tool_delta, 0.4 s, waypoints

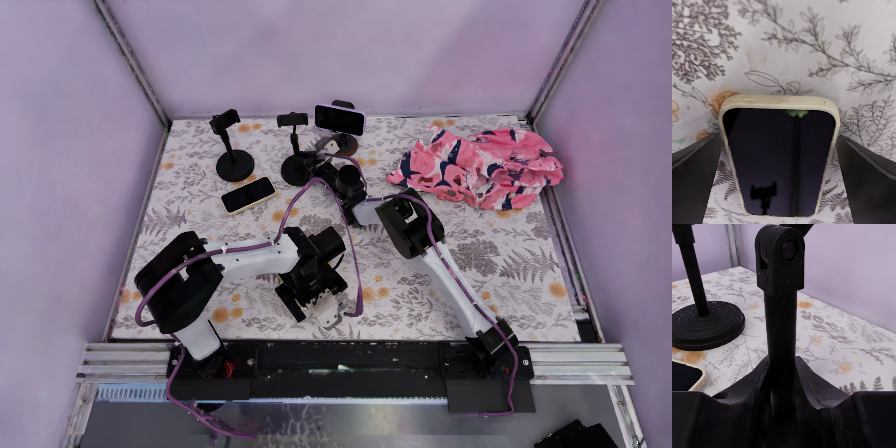R -137 885 735, -73 -24 64, 66 0 75, 17. L -99 939 354, 10 99 -13, -80 0 -60, 86. Camera 955, -3 87 50, 100 3 0

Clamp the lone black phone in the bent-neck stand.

R501500500500500500483 L499500500500500499496
